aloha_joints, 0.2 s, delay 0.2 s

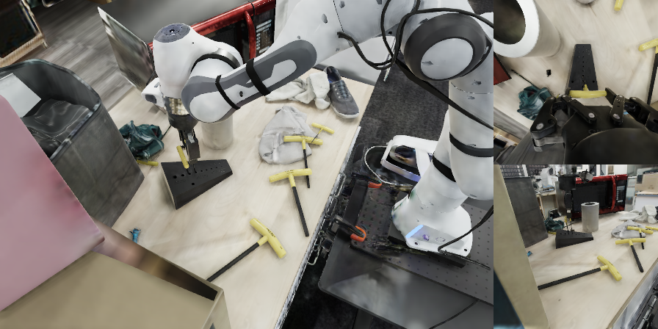R joints 13 24 4 -98 -1 123 -32, 639 193 133, 3 3 -100, -74 67 0, 79. Camera 246 659 824, 26 -56 -79, -90 -43 0
[0.221, 0.414, 0.076, -1.714, -0.018, 2.152, -0.554, 0.95]

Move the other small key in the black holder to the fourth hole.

[0.219, 0.420, 0.078, -1.727, -0.012, 2.171, -0.557, 0.82]
